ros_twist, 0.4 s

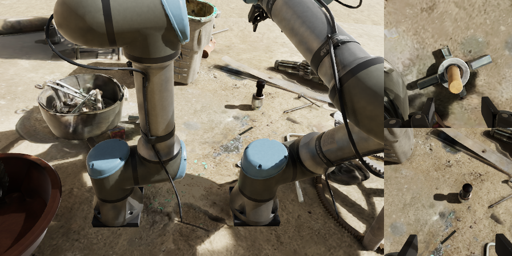R 380 -268 435, 49 0 -87, 0 -100 -1, 88. L 441 160 189, 0 0 -100, -42 -91 0, 58. Camera -561 1 764, 79 -2 -62, -1 -100 1

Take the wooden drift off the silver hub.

right_twist: {linear: {x: 0.000, y: 0.000, z: 0.000}, angular: {x: 0.00, y: 0.00, z: 0.00}}
right_gripper: {position: 0.088}
left_twist: {linear: {x: 0.002, y: 0.000, z: -0.045}, angular: {x: 0.00, y: 0.00, z: 0.00}}
left_gripper: {position: 0.058}
